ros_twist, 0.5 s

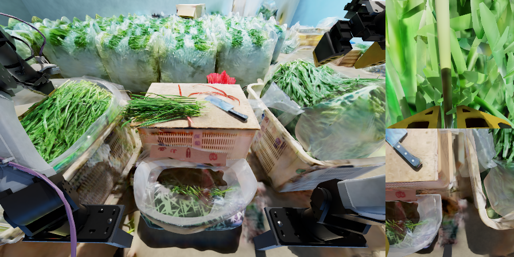R 270 -346 695, 47 1 -88, -1 -100 -2, 93. L 406 600 522, 24 6 -97, -14 -99 -10, 7. Camera -78 6 801, 72 0 -69, 1 -100 1

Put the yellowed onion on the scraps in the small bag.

right_twist: {linear: {x: 0.000, y: 0.000, z: 0.000}, angular: {x: 0.00, y: 0.00, z: 0.00}}
right_gripper: {position: 0.093}
left_twist: {linear: {x: -0.012, y: -0.009, z: 0.055}, angular: {x: 0.06, y: -0.08, z: 0.00}}
left_gripper: {position: 0.004}
